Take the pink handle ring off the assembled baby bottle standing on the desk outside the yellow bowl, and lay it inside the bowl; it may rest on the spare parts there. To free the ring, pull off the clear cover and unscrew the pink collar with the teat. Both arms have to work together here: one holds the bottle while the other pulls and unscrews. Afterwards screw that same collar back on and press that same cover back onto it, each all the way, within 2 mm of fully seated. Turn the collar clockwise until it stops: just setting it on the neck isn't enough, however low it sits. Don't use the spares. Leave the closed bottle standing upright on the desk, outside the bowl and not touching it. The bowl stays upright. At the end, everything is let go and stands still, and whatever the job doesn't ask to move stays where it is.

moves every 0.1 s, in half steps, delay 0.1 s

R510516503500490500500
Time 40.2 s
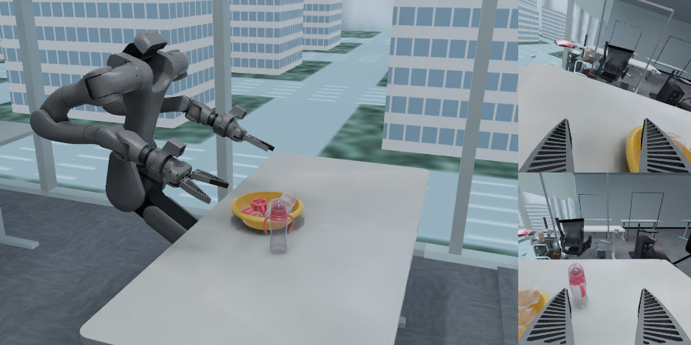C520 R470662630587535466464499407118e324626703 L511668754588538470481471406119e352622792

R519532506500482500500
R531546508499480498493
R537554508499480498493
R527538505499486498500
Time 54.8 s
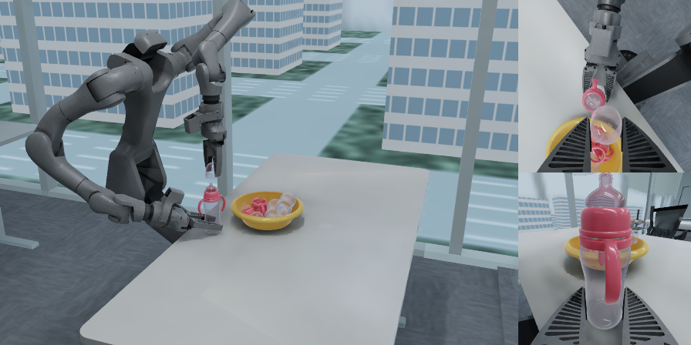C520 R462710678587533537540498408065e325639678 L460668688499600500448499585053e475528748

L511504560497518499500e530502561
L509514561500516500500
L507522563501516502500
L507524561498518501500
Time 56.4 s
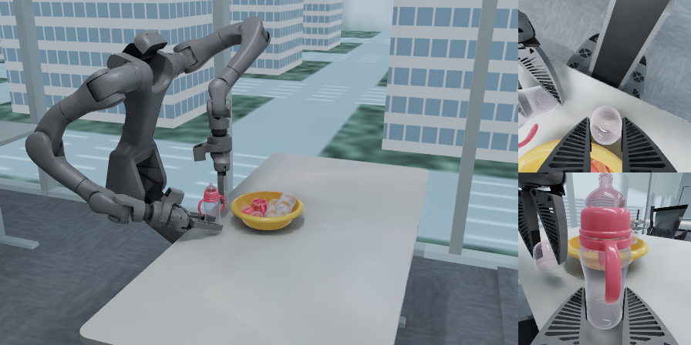C520 R462710678587533537540498408065e325639678 L463704709499600500492500600053e491549749

L502532499500512500500
L498530494498512501500
L500526494498510501500
L500520494498508501500
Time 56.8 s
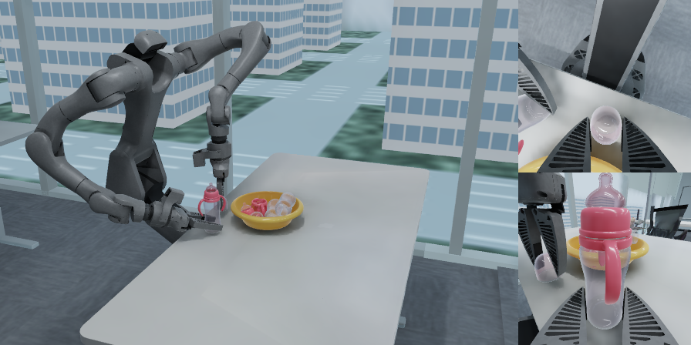C520 R462710678587533537540498408065e325639678 L463710710499600501500499600053e492552746

L500512494
L500510494497508499500
L500510494497510499500
L500512494500510500500
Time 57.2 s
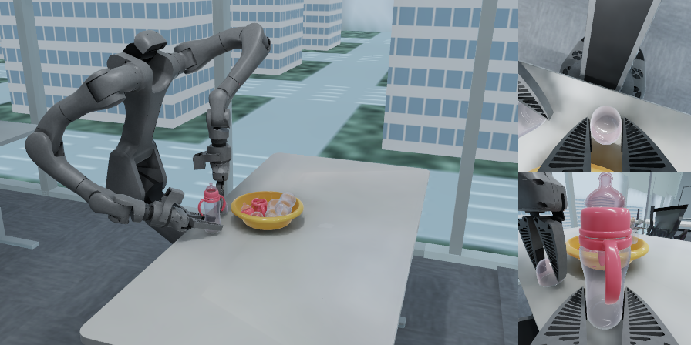C520 R462710678587533537540498408065e325639678 L463712710500600500505500600053e492554744

L502512493500510500500
L501512496500510500500
L499510498498508501500
L499506498498504501523
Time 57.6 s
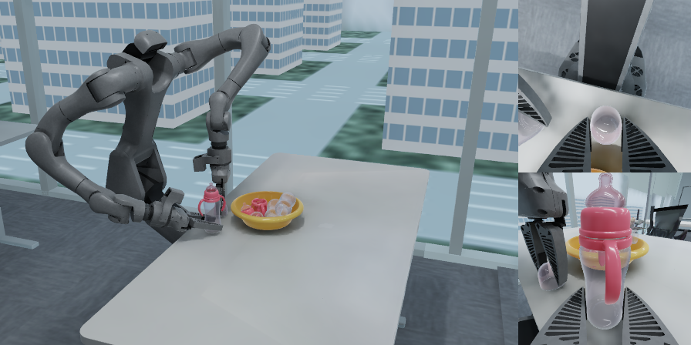C520 R462710678587533537540498408065e325639678 L463714709500600501511499599053e491555742

L500502494498502501523
L500500494498502501514
L502500495
L501500496
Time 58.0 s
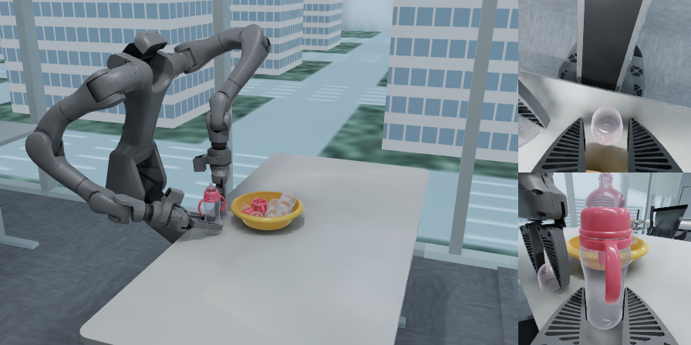C520 R462710678587533537540498408065e325639678 L463715709499600500512500599074e491554742

L501500496
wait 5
L500476500500512500500
L500450500500526500500
L503420503501532497500
L505402502501532497500
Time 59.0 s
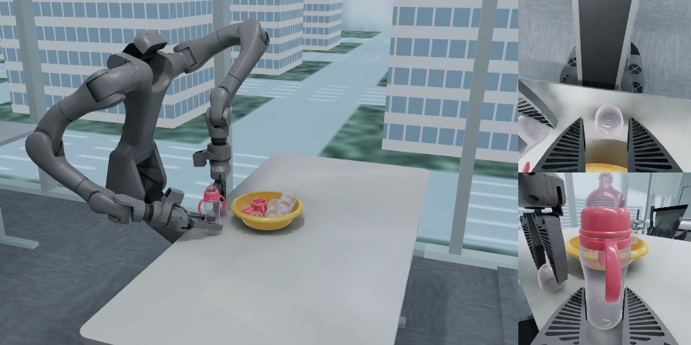C520 R462710678587533537540498408065e325639678 L462706708499600500527500596074e488546746

L508388504501530497500
L510380503499530498500e465418582
L508380487499530498500e470434576
L503384471499530498500
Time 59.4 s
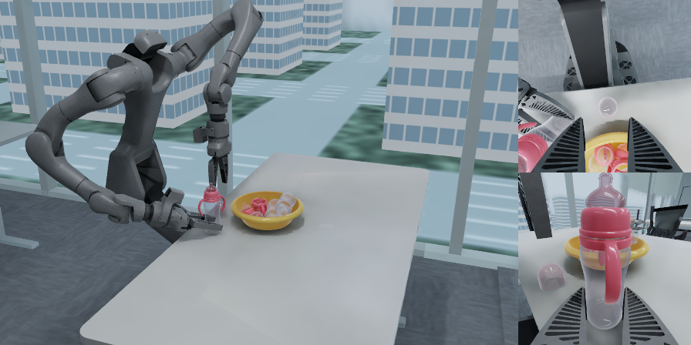C520 R462710678587533537540498408065e325639678 L462683707499600500549500587074e481531755

L502424453499524498500
L498462441502520499500
L493478439502518499500
L491488463503512501500e508516474
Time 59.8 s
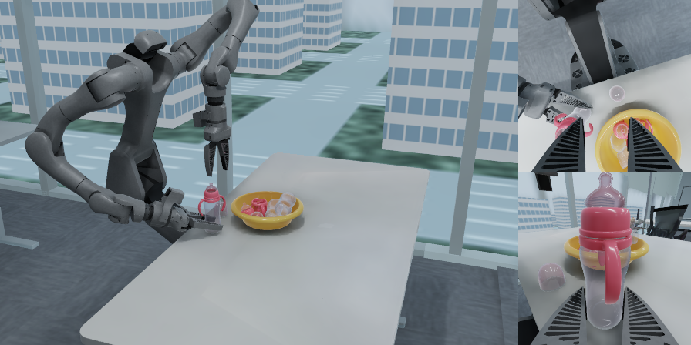C520 R462710678587533537540498408065e325639678 L462671695500600499563501578074e477527756

L490494461503514501500e513524470
L489496445503518501500
L489498440502520499500
L492504441502526499500
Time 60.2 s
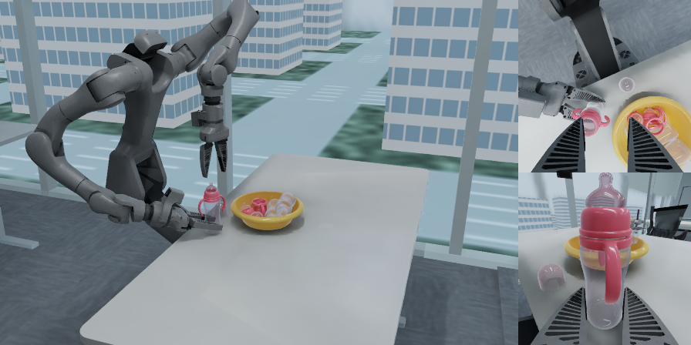C520 R462710678587533537540498408065e325639678 L460669684500600500571500570074e478531748

L490508442502530499500
L492508467502518499500
L495526491503516501500e514530478
L499538496502518499500e519538481
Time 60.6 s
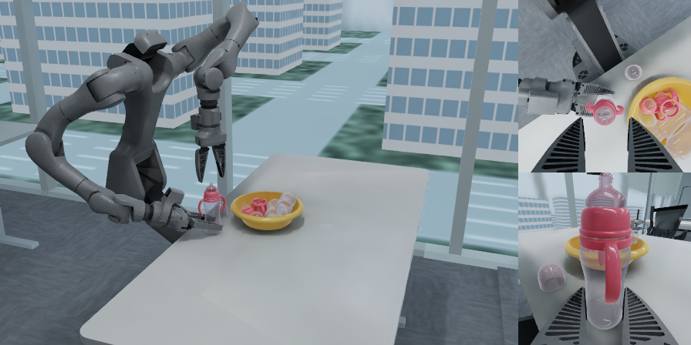C520 R462710678587533537540498408065e325639678 L459671675500600500582500558074e478536740

L494540500503518501500
L496526499503512501500
L496522501501510502500
L498522501500510500500
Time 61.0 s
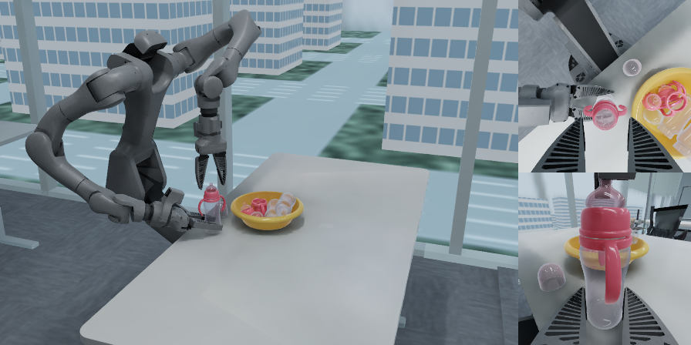C520 R462710678587533537540498408065e325639678 L459677674500600500587500549074e480541737

L495520504500508500500
L497516503500508500500
L498514505503508501500
L497514503503506501500
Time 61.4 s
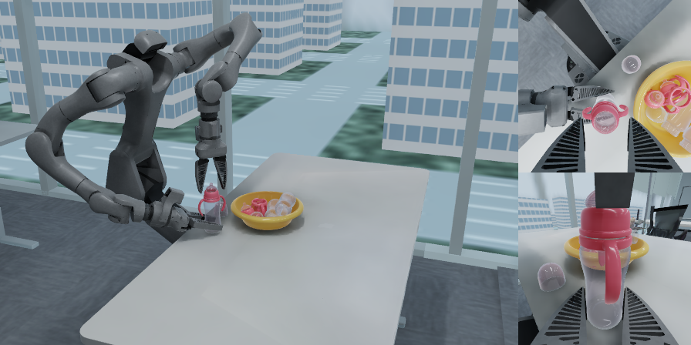C520 R462710678587533537540498408065e325639678 L459680675500600500590500544074e481543736

L498514501500506500500
L499512503
L498510505500504500500
L497506503
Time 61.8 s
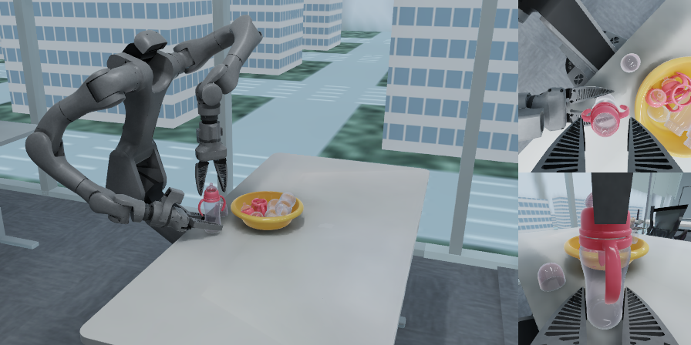C520 R462710678587533537540498408065e325639678 L459682674500600500591500541074e482545735

L497502503
L497502503
L499502503
L499502503
hold
L498502501502500499494
L498502501502500499494
L500500500500500500488
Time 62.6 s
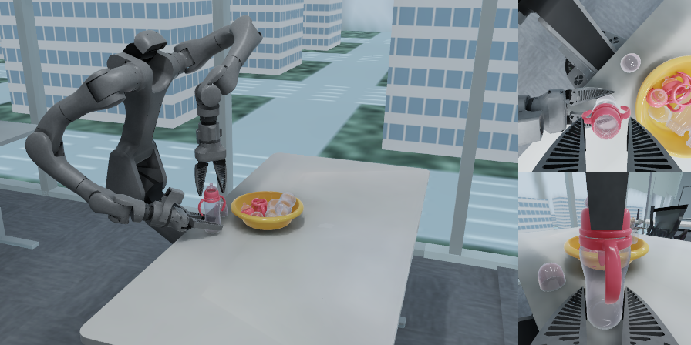C520 R462710678587533537540498408065e325639678 L458683674500600500592499540068e481545735

L502500499500500500488
L502500499500500500488
L502500499500500500488
L500500500500500500488
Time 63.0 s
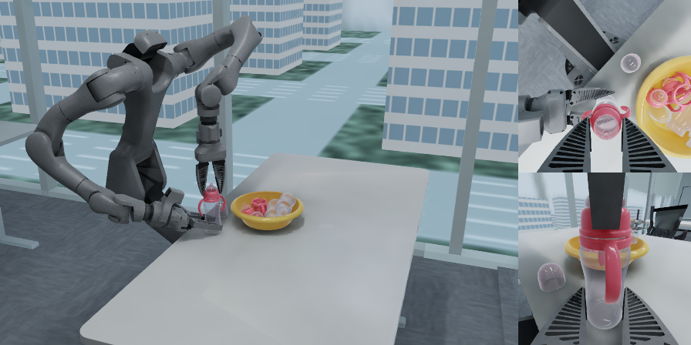C520 R462710678587533537540498408065e325639678 L459683675500600500592500540050e481545735

L500500500500500500488
L500500500500500500494
L500500500500500500494
L500498500500492500494
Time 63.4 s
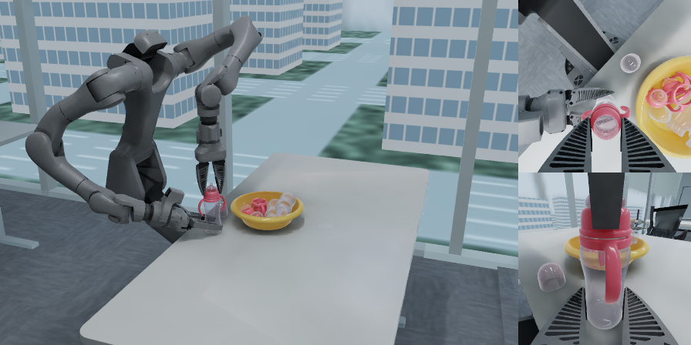C520 R462710678587533537540498408065e325639678 L459683675500600500592500540049e481545735

L500498500500484500504
L500498500500472500500
L500496500500462500500
L500496500500460500500
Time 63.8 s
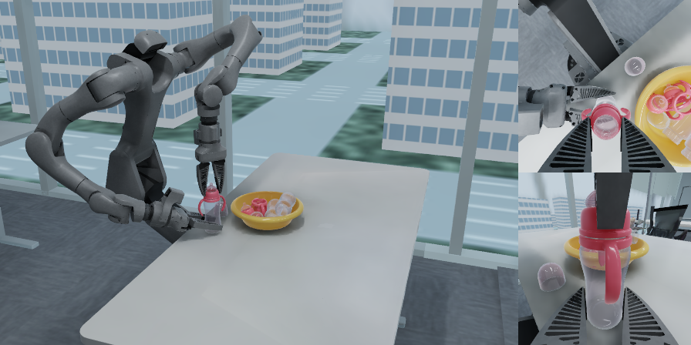C520 R462710678587533537540498408065e325639678 L459683675500600501583500556049e481544736

L500496500500460500500
L499496498500460500500e506498511
L499498498500460500500e508500510
L499498498498458501500
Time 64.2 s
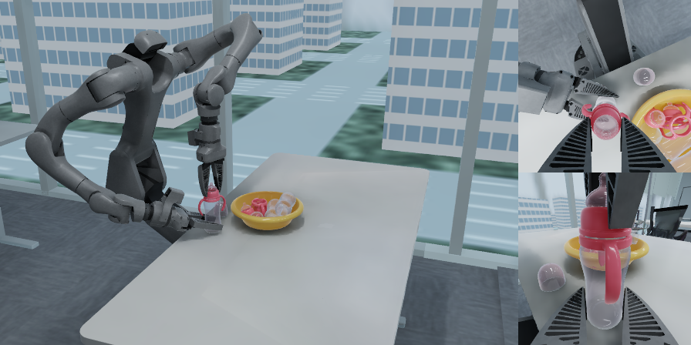C520 R462710678587533537540498408065e325639678 L459682675500600501563499578049e482543737

L499496498498458501500
L502496499499460498500
L501496497499460498500
L499498498500460500500
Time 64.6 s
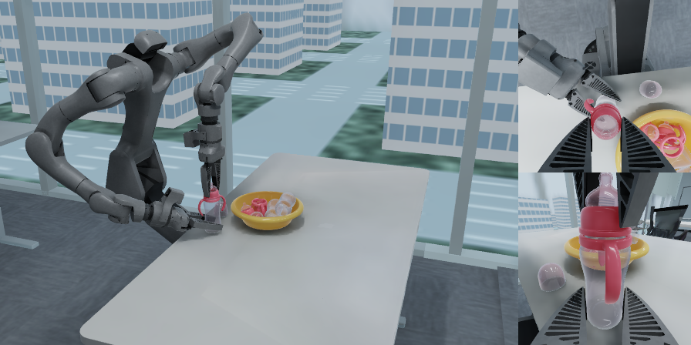C520 R462710678587533537540498408065e325639678 L459682675500600501537500593049e482543738

L499498498500460500500
L501498497499460498500
L501498497499460498500
L499498498499460498500e511514502
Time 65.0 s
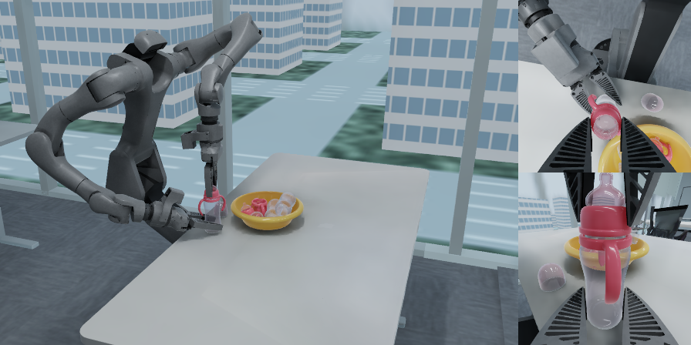C520 R462710678587533537540498408065e325639678 L459682675500600501509499600049e482543738

L499498498498460501500e514518504
L500500500498460501500
L500500500500460500500
L500498500500460500500
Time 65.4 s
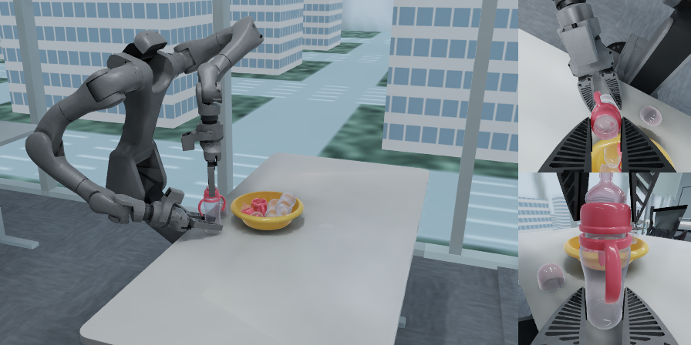C520 R462710678587533537540498408065e325639678 L459682675500600500480500598049e484546738

L500498500500460500500
L500492500500478500500
L500484500
L500476500
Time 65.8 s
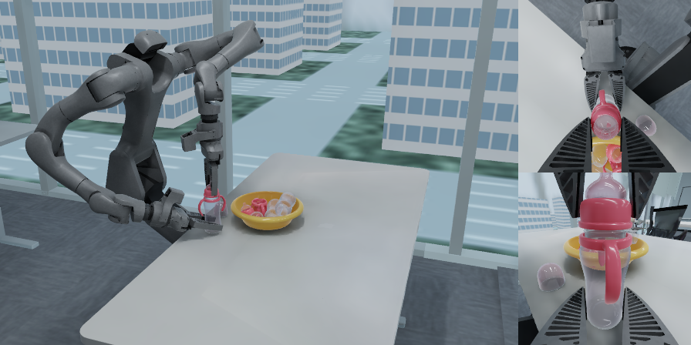C520 R462710678587533537540498408065e325639678 L459680675499600500464500593049e485547738

L500470500e501490510
L500480500e503496508
L503494501
hold
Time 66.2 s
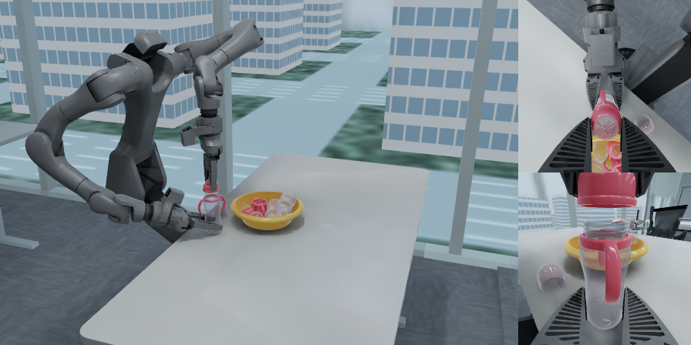C520 R462710678587533537540498408065e325639678 L458676675499600500464500593049e485546739

hold
hold
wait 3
L503482497
L506466494500504500500
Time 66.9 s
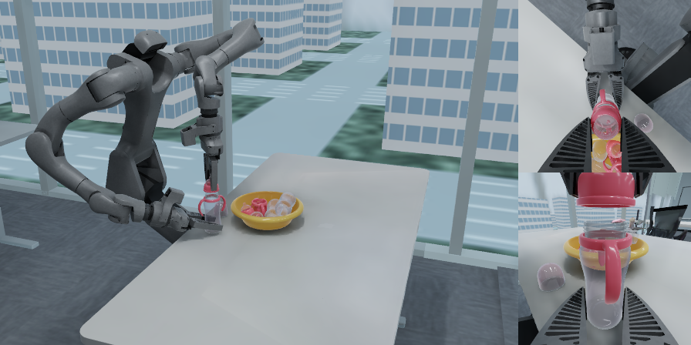C520 R462710678587533537540498408065e325639678 L459676675499600500463500593049e485546739

L525472474499506498500
L537486459499506498500
L542498451500506500500
L546504445
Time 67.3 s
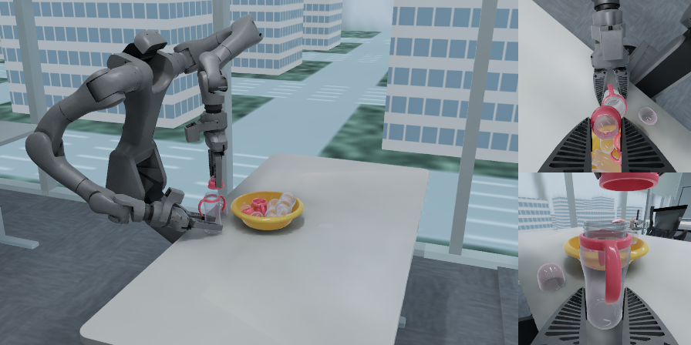C520 R462710678587533537540498408065e325639678 L466672669500600500467500594049e483544738

L534506458498504501500
L531512461
L539516454501504502500
L541518449501506502500
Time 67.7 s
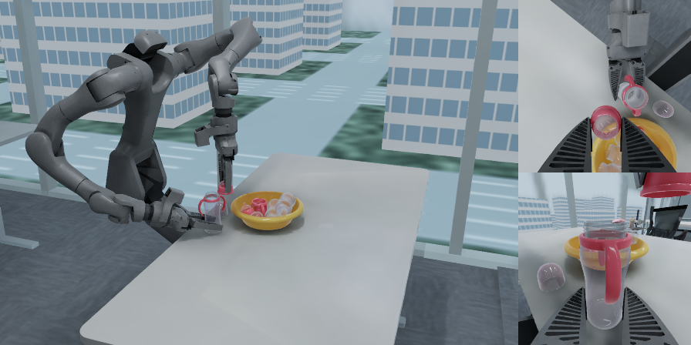C520 R462710678587533537540498408065e325639678 L475674660500600500469500595049e482548734

L532536459
L523556469500504500500
L516560473
L507566483501506502500
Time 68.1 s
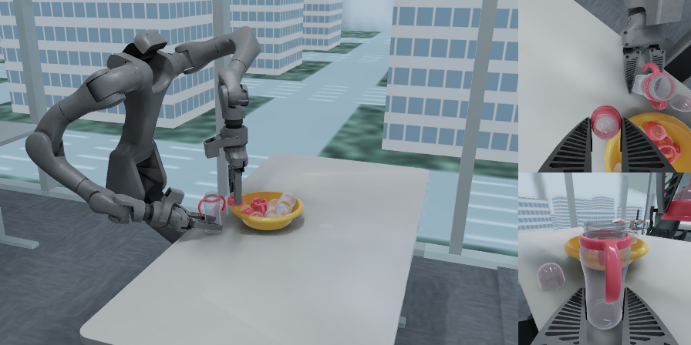C520 R462710678587533537540498408065e325639678 L481683653500600501471500596049e481555728

L499572492499506503500
L492574496
L494574496498504501500
L494570496500506500500
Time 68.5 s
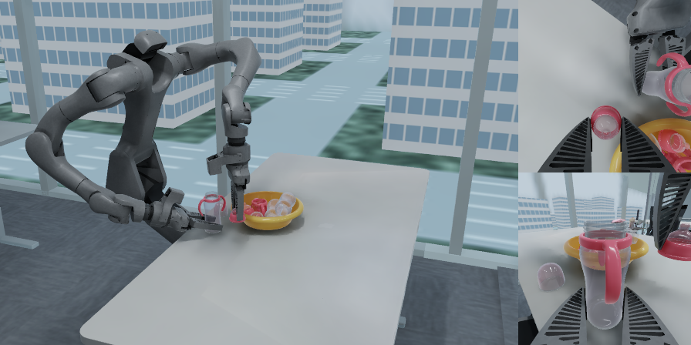C520 R462710678587533537540498408065e325639678 L482697653500600500474500596049e482564724

L492560496
L492536494
L494528496498504501500
L499530496e506530500
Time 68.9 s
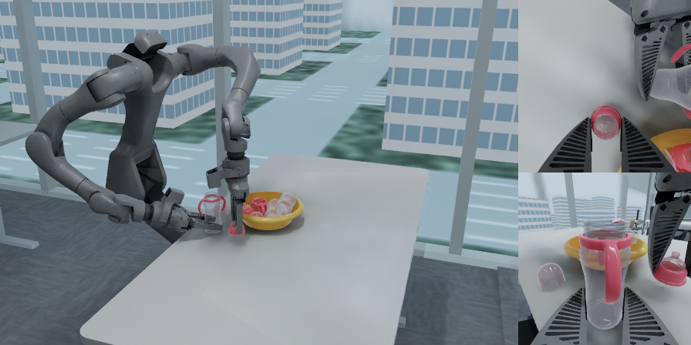C520 R462710678587533537540498408065e325639678 L482706653500600500476500597049e482571722

L497530497498504501500e509534501
L496526501
L498520501
L499512498
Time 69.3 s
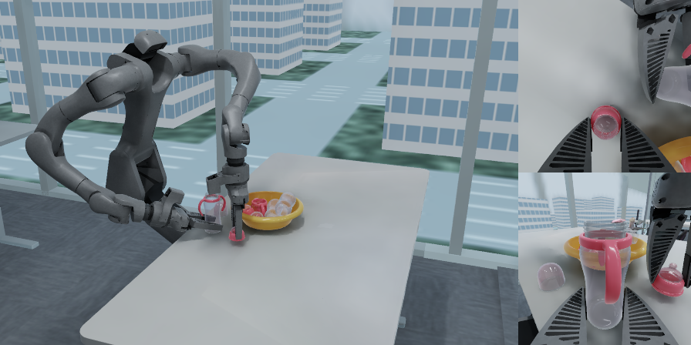C520 R462710678587533537540498408065e325639678 L481711653500600500477500597049e483575722

L499510496500502500500
L499512496500504500500
L497512497
L497512499
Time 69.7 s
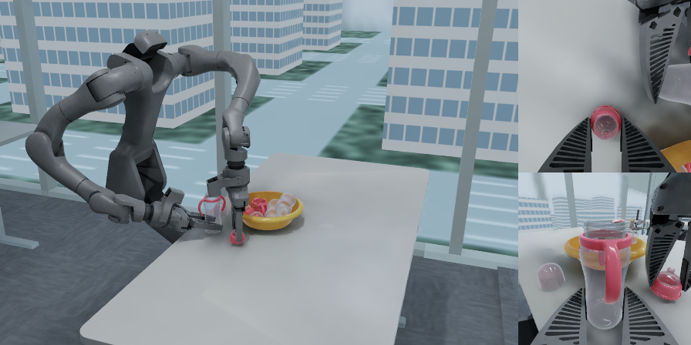C520 R462710678587533537540498408065e325639678 L481713652500600500478500598049e483577721

L499512498500504500500e505518502
L499510496e506518504
L496506499501500502526
L497502499501500502526
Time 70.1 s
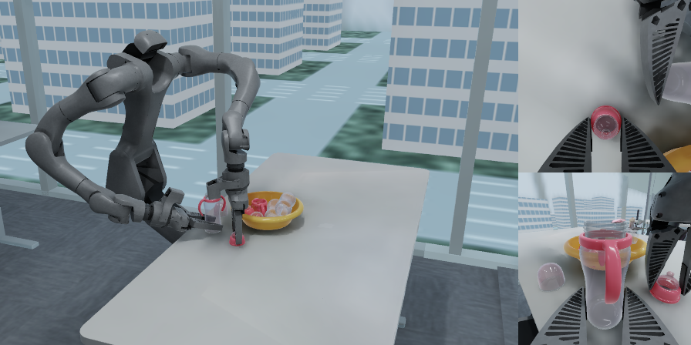C520 R462710678587533537540498408065e325639678 L481715652500600500480500598054e483579721

L499500498498500501515
hold
hold
L503498497
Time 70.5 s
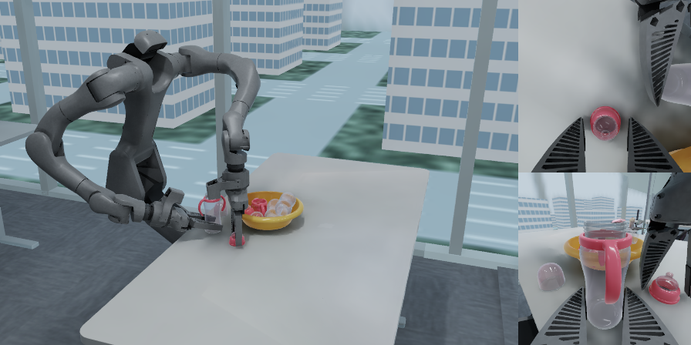C520 R462710678587533537540498408065e325639678 L481715653500600500480500598073e483580722

hold
hold
hold
hold
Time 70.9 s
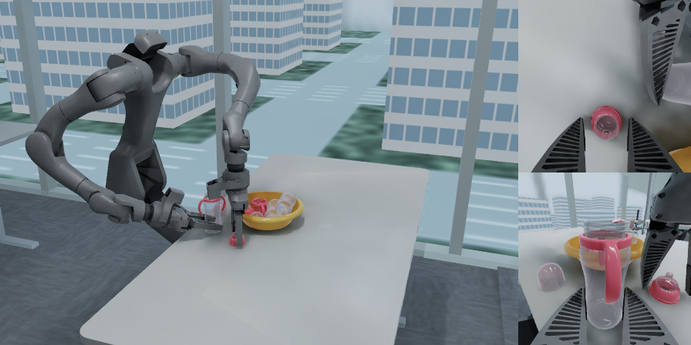C520 R462710678587533537540498408064e325639678 L481715652500600500480500598073e483578722

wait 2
L498478501
L498456501
L501432504
L502416506
L504402505
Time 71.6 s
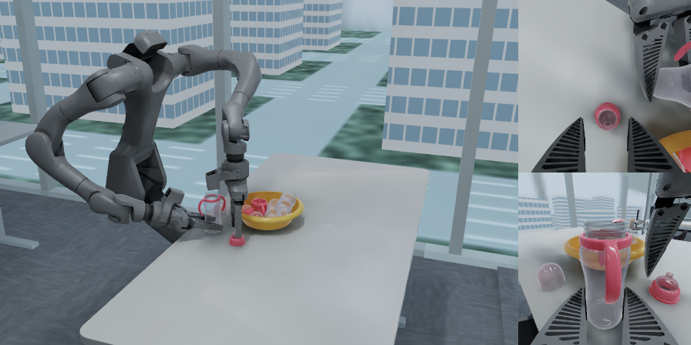C520 R462710678587533537540498408064e325639678 L481702651500600499480501598073e484571725

L504392505
L490396520
L477404536
L464438549
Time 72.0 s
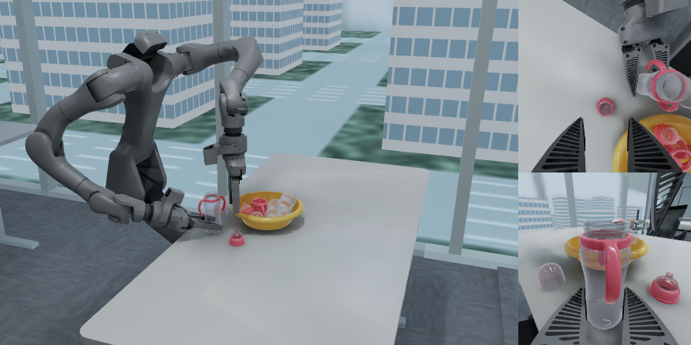C520 R462710678587533537540498408064e325639678 L478684653499600499480501598073e485559729

L460470555e495448529
L454482555e494454525
L479486531
L475492532
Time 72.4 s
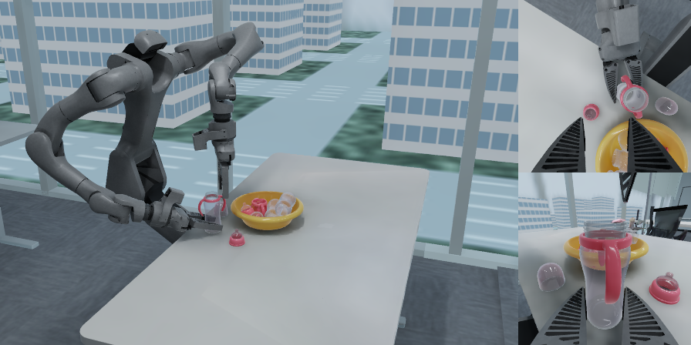C520 R462710678587533537540498408064e325639678 L470676664500600500480500598073e485549736

L459494546
L462494543
L467502539
L463508541
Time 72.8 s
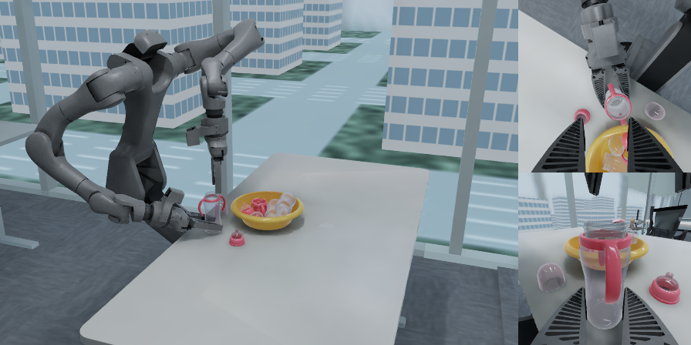C520 R462710678587533537540498408064e325639678 L463676670500600499480501598073e485547739

L476508528
L489524512
L494536506
L493538509
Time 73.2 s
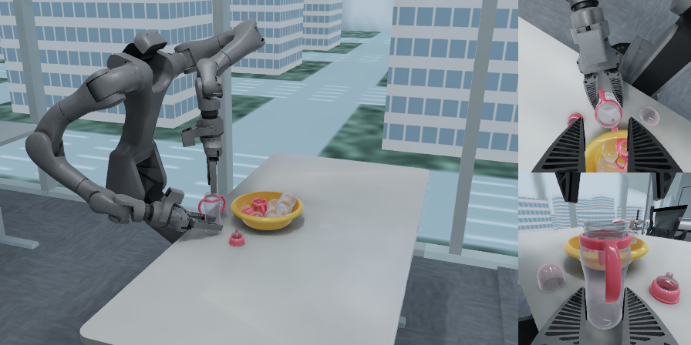C520 R462710678587533537540498408064e325639678 L460679674500600499479501598073e486547740

L495526504
L497522503
L498522501
L498520501
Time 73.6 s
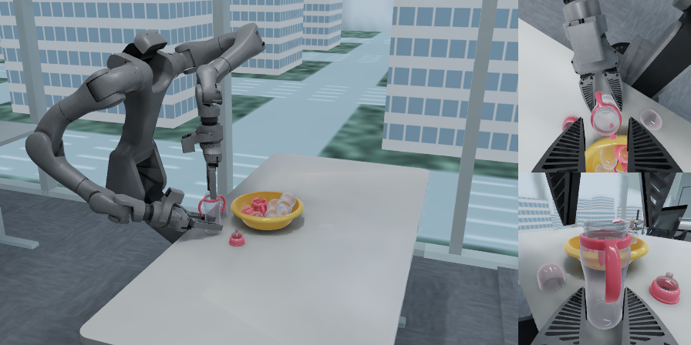C520 R462710678587533537540498408064e325639678 L459684675500600500480500598073e487551738

L498516501
L500514500
L500514500
L500514500
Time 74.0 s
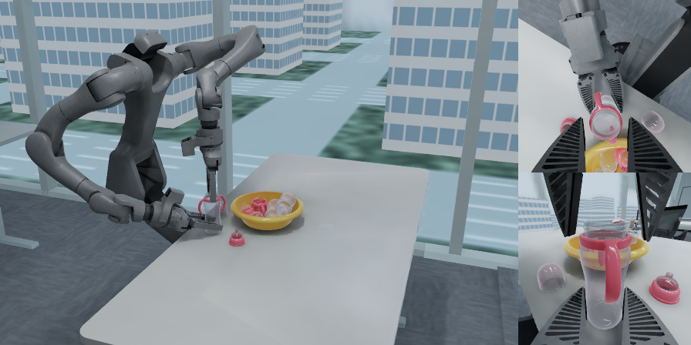C520 R462710678587533537540498408064e325639678 L459687675500600500480500598073e487552737

L500514500
L500508500
L498504501
hold
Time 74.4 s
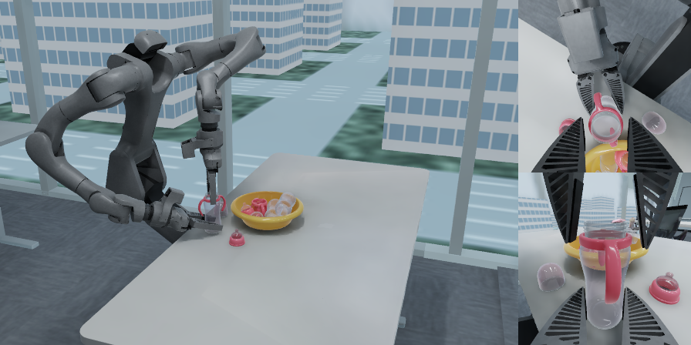C520 R462710678587533537540498408064e325639678 L459688675500600500480500598073e487553736

hold
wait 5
L502502499500502500494
L502502499500502500494
L498500501501500502488
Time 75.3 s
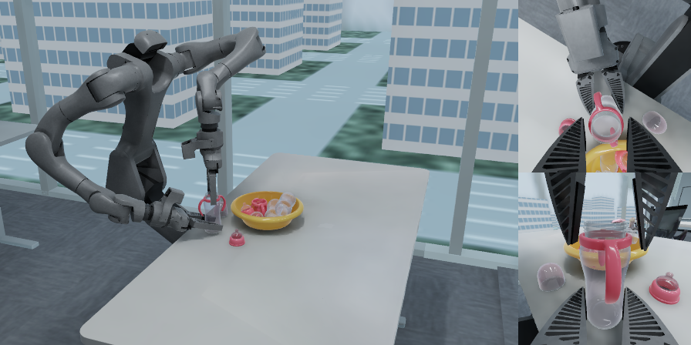C520 R462710678587533537540498408064e325639678 L459689675500600500480500598068e487554736

L498500501501500502488
L499500503501500502488
L499500503502500499488
L499500503502500499488
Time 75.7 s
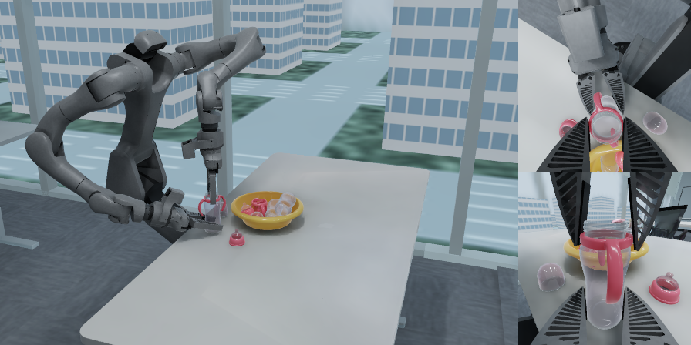C520 R462710678587533537540498408064e325639678 L459688675500600500480500598056e488554736

L501500502500500500494
L501500502500500500494
L500492500500500500494
L500482500500500500504
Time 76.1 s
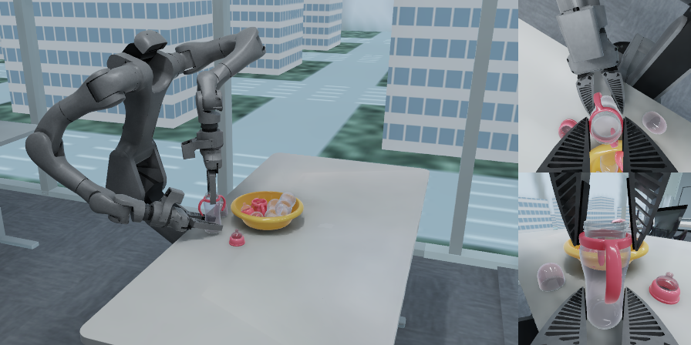C520 R462710678587533537540498408064e325639678 L459688675500600500480500598056e487553737

L498466501
L499454503
L503438501
L502428499
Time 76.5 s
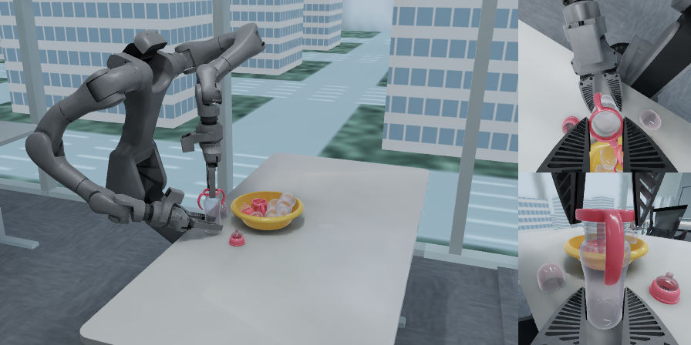C520 R462710678587533537540498408064e325639678 L459679675500600500480500598056e486548740

L504426499497512499500
L506428500496524499500
L530446502493532498500
L553464505491536499500
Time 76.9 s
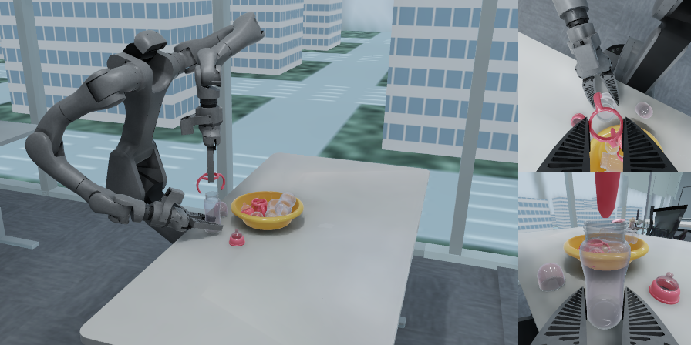C520 R462710678587533537540498408064e325639678 L460667675500600498492501600056e485541746

L563486510494538500500
L569500509494536500500
L546502505494522502500
L545504507496520501500e502494525
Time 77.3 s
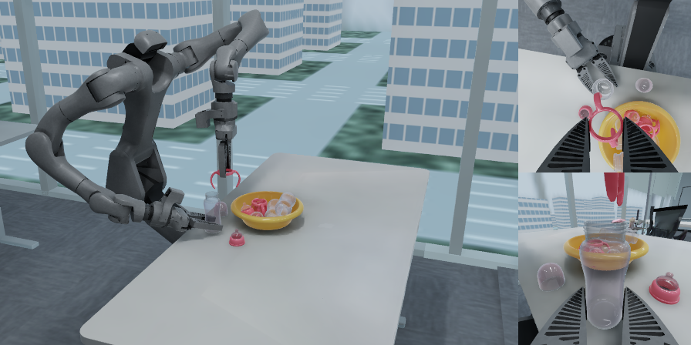C520 R462710678587533537540498408064e325639678 L472665677499600494518507598056e489540757

L563508510496526499500e502496525
L564500501493524498500
L561508504492524501500
L564516507492528503500
